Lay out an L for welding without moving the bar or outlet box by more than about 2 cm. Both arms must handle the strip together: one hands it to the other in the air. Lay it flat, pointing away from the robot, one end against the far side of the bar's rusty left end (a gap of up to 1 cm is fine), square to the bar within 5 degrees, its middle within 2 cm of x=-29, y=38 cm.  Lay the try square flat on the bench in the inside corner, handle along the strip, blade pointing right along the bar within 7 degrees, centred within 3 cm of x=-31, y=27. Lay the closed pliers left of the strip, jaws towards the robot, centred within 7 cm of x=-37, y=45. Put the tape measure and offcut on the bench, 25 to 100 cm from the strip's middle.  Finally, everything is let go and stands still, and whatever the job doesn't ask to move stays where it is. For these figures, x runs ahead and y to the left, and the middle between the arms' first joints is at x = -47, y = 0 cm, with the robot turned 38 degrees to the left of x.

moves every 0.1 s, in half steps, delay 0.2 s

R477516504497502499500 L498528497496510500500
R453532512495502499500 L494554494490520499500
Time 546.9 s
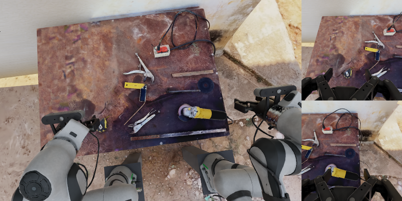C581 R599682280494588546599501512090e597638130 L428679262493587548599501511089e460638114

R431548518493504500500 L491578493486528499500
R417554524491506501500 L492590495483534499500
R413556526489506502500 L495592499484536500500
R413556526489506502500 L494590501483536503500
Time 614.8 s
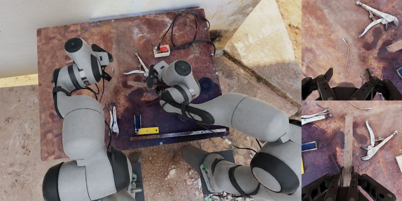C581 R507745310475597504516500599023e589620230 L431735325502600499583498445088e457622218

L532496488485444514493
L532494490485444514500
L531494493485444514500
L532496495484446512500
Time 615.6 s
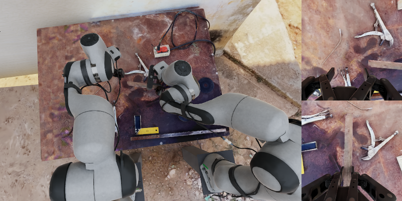C581 R507745310474597504515500599023e589620231 L448733319504599487600496500081e462622217

L541506506485442507493e520520525
L544506504485442507500
L546504503486444504500
L548504502485444502500
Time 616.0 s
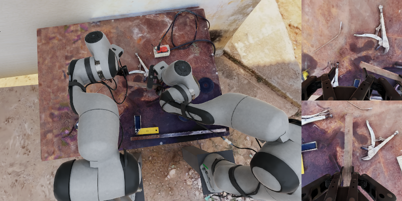C581 R507745310474597504515500599023e589620231 L454733317508598483597496524076e463622218

L548506502485444502500
L548506502485444502500
L549508503487444501495
L549508501487444501495
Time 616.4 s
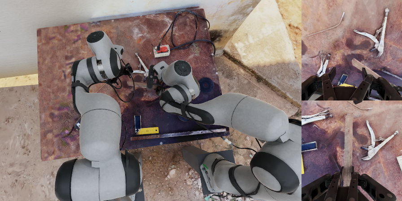C581 R507745310474597504515500599023e589620231 L462733316516597481586496550074e464622218

L550508498487444501493
L548510495486444499500
L549508492487444498500
L546506491489442497500
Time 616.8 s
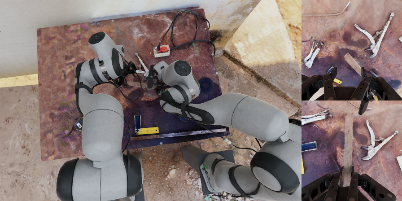C581 R507745310474597504516500599023e589620231 L471733316524595481569497572068e465622217

L546504491492442498500
L548500487493442497500
L554500484494442494495
L556500481496442493495
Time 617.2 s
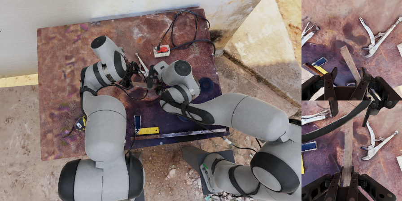C581 R507745310474597504516500599023e589620231 L479734315532594485544499590067e466622216

L549514480497454495494
L540524481497466495500
L533530485496476498500
L520522490497484499500
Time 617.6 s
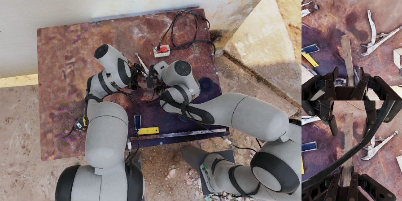C581 R507745310474597504516500599023e589620231 L486736314538592492524499597062e466620213

L516520495498488501500
L514518501498492501500
L513520502498492504500
L511516503498494504500
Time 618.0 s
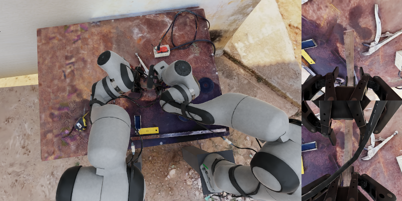C581 R507745310474597504516500599023e589620231 L489740312540591494518499598061e466620212

L509518504498494504500
L509522507498496504500
L509524507498496504500
L508526509498496504500e509510515
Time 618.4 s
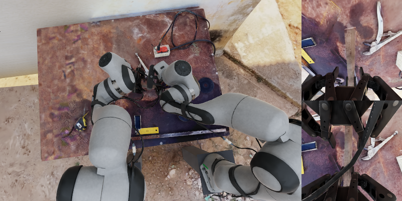C581 R507745310474597504516500599023e589620231 L491741311541591494517499599061e466620212

L506526510499496505500
L504524511498496504500
L499520510498496504500
L496516512498494504500
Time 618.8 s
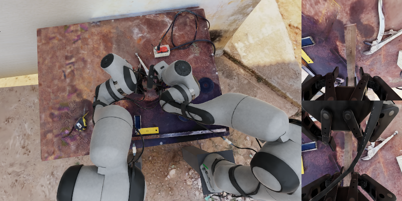C581 R507745310474597504516500599023e589620231 L492743311541591494517499599061e467620212

L496516512498494504500
L497514511498496504500
L497514511498496504500
L497514511
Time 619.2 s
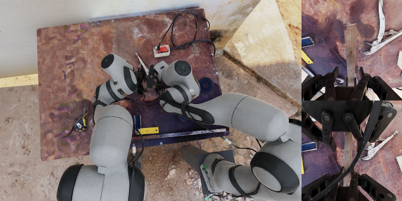C581 R507745310474597504516500599023e589620231 L492743311541591494517499599061e467620212

L499510510
L500504512
L501500509
L501498506
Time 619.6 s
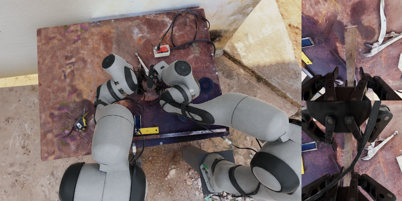C581 R507745310474597504516500599023e589620231 L492745311539592494515500599061e467621213

hold
L501496497
L500498496
L500498496
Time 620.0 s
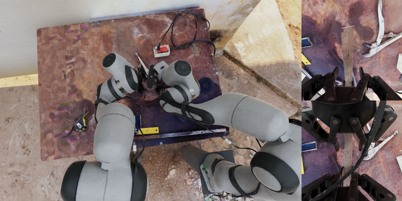C581 R507745310474597504516500599023e589620231 L492745313539592494515500599061e468621214

L501498495
L501498495
L501498495
L501498497
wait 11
L501498497500500500460
L501498497500500500460
L502498499500500500460
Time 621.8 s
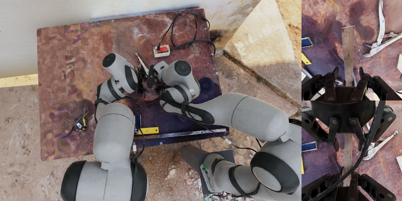C581 R507745310474597504516500599023e589620231 L492745312539592494515500599061e468621214

L500498500500500500460
L500498500500500500472
L500498500500500500476
L500498500500500500476
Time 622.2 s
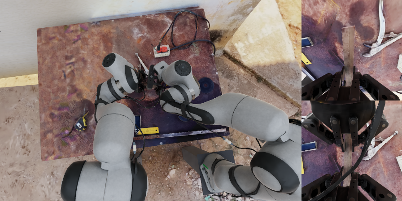C581 R507745310474597504516500599023e589620231 L492745312539592494515500599024e468621214

L500498500500500500476
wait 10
R500500500500500500532
R500500500500500500532
R500500500500500500532
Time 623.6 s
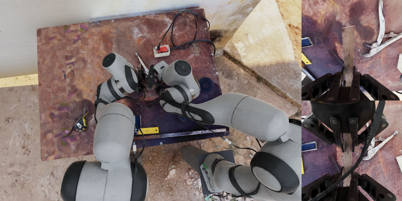C581 R507745310474597504516500599023e589620231 L492745312539592494515500599024e468621214

R502500499499500498521
R502502496499500498508
R502502496
R502502496
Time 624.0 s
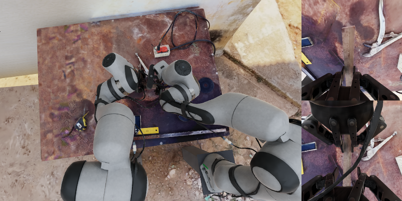C581 R507745311474596504516500599055e589620231 L492745312539592494515500599024e468621214

R502502496
R502502496
R502502496
R502502496
hold
R508472498
R515442498
R524414497
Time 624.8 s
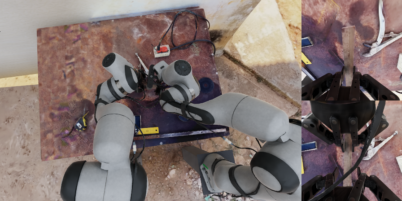C581 R507745310475597504515500599055e589620230 L492745312539592494515500599024e468621214

R551422493
R575442485
R594466478 L488500484500516500490
R606486474 L476502472500532500490
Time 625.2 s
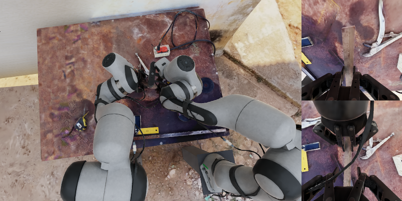C581 R509737311474596502515501599055e589617226 L492745312539592494515500599024e468621214

R597494472 L465502461501546502490
R585494475 L455502457501552502490
R558492479 L453500456503554501490
R537490485 L454500455503556501490
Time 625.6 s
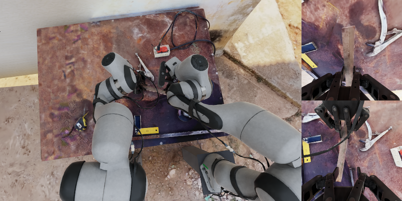C581 R521735309474596502514502599055e589614217 L490745308538592488529501596024e467621214

R525488487 L455500457503556501490
R520488490 L456502454500558500490
R518488491 L458502453500558500490
R517490494 L456502454500558500490
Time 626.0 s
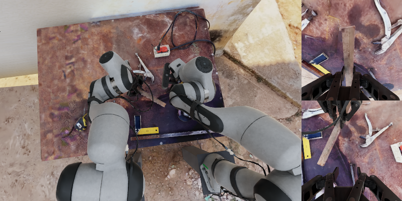C581 R525735308475597502514501599055e587613213 L483745302533592479553500585024e466621214

R514490496 L457502456502556499490
R508494498 L456502454502556499490
L457502451502556499490
L458502449502558499490
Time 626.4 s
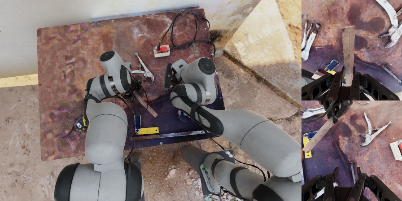C581 R527734307475597504515500599055e586612210 L477746296525592471575501567024e465620213

R495502503 L456502447502558499490
R495502503 L458500446502558499490
R495502503 L461504446501558497490
R495502503 L464508444501558497490
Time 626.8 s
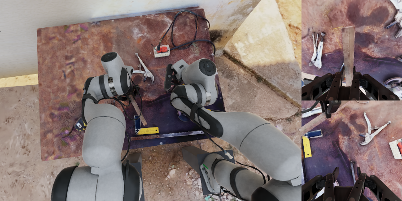C581 R528734307475597504516499599055e586612208 L471746290516593466590501544024e463619212

R495502503 L470530450501552497490
R495502503 L474552457502546499490
R495502503 L485576472502532499490
R495502503 L491590482502522499490
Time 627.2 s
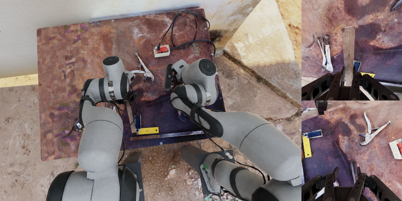C581 R528734307475597504516499599055e586612208 L465748283507592462598500519024e462618210

R495502503 L493576492501514502490
R495502503 L494576501501510502490
R495502503 L497574507500506500490
R495500503 L501572509
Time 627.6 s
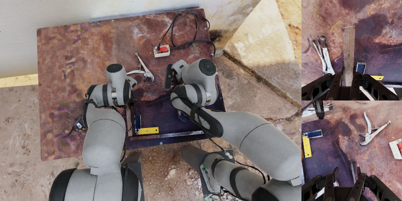C581 R528734307475597504516500599055e586612209 L463757279503593463599500510024e463619211

R496500505 L500566507e513528546
R498498504 L502558503e509524539
L505550501
L507544500
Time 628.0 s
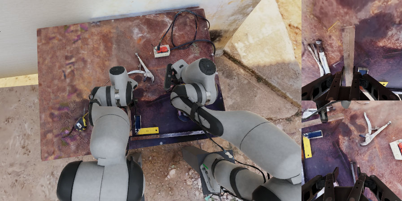C581 R527734307475597504516500599055e586612209 L463764279502593463600501509024e466621215

L509540499
L510538497
L510538494
L508536493
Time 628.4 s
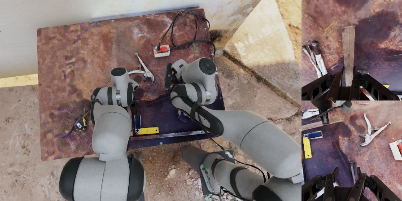C581 R527734307474597504516500599055e586612210 L464767279502593463600501509024e466622217

L508534493
L505532497
L504528500
L504526500
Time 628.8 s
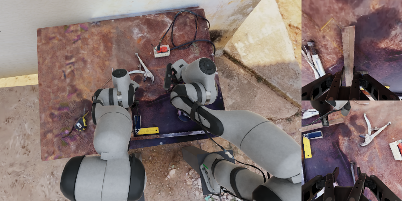C581 R527734307474597504516500599055e586612210 L465769278502593463600501509024e467623217

L503526501
L503526501
L503526501
L502522499
L500516500
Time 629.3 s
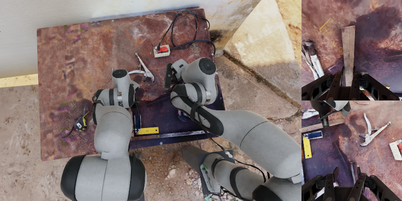C581 R527734307474597504516500599055e586612210 L465770278503593463600501509024e467623218

L499508503
hold
L500494504
L500494504
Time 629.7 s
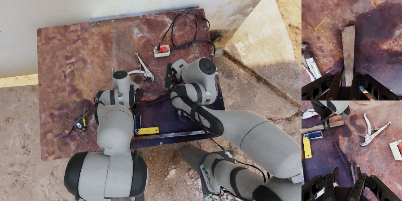C581 R527734307474597504516500599055e586612210 L465773277503593462600500508024e468624219

L502494503
L501494502
L502496499
L501496497
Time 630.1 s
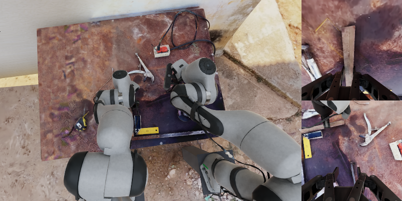C581 R527734307474597504516500599055e586612210 L465773278503593463600500508024e468624219

L501496497
L501496497
L501496497
L501496497500500500521
L501498497500500500521
L501498497500500500521
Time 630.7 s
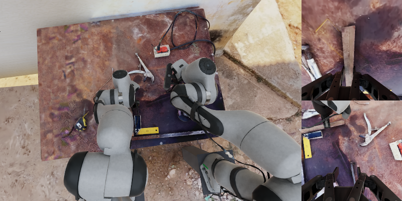C581 R527734307474597504516500599055e586612210 L465773278503593463600500508024e468624219

L501498497500500500514
hold
hold
hold
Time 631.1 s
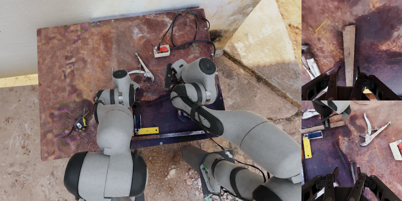C581 R527734307474597504516500599055e586612210 L465773278503593463600500508045e468624219

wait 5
L499454498500500500505
L498408497500500500505
L497364499500500500540
L494340501502500503540
L494378501502500503539
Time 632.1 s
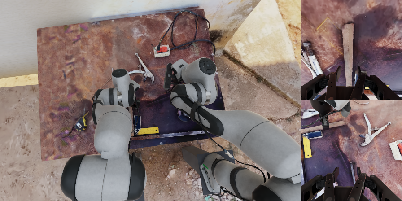C581 R527734307475597504515500599055e586612210 L466767278504592462600499508049e466622216

L494430501503500505526
L493478500501500506513
L490506499499500510500
L490514499499500510500
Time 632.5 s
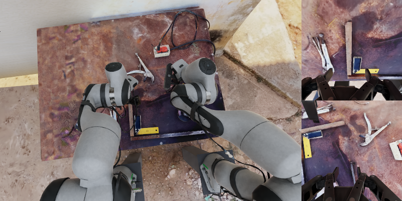C581 R527734307475597504515500599055e586612210 L467747278507593463600496508089e459615205

L489512502499500510500
L491510508500500507500
L492510510
L492510510
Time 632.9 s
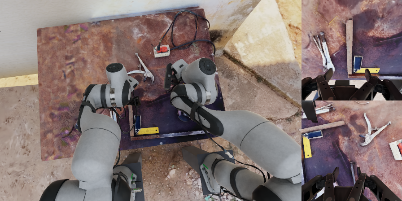C581 R527734307475597504515500599055e586612209 L466748277505593463600498508089e459615204

L495508510
L497504511
L501500509
L501498506
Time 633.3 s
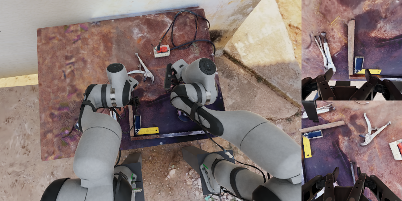C581 R527734307475597504515500599055e586612209 L465749277503593462600500508089e459616205

L502498503
hold
hold
hold
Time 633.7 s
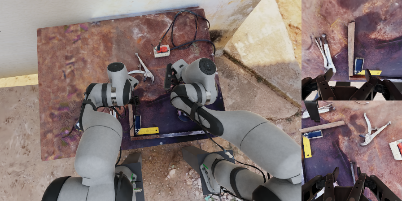C581 R527734307475597504515500599055e586612209 L465749278503593463600500508089e460616206

hold
hold
hold
hold
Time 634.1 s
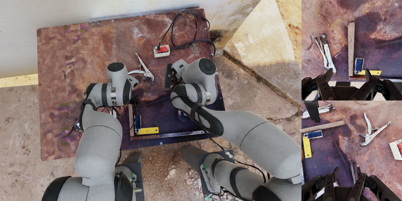C581 R527734307475597504515500599055e586612209 L465749278503593463600500508089e460616206

hold
hold
hold
hold
